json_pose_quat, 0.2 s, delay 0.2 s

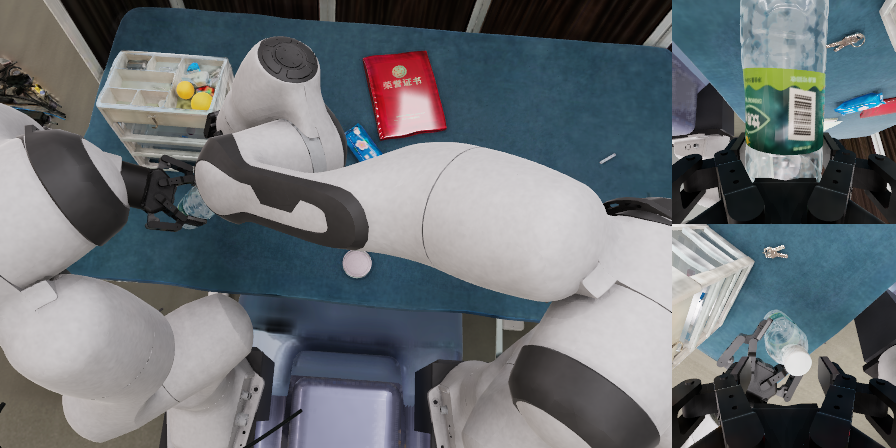R 315 226 284, -2 40 -91, -82 -53 -22, 57. L 309 292 150, 2 -84 -54, 99 -4 10, 58. Camera -48 15 1077, 34 2 -94, 7 -100 0
{"right": {"position": [0.315, 0.226, 0.284], "rotation": [0.179, -0.868, 0.452, 0.104], "gripper": 0.057}, "left": {"position": [0.309, 0.292, 0.150], "rotation": [0.361, 0.650, 0.589, -0.315], "gripper": 0.058}}

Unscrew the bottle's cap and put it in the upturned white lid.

{"right": {"position": [0.316, 0.232, 0.280], "rotation": [0.186, -0.866, 0.451, 0.112]}, "left": {"position": [0.313, 0.294, 0.151], "rotation": [0.358, 0.596, 0.633, -0.340], "gripper": 0.019}}
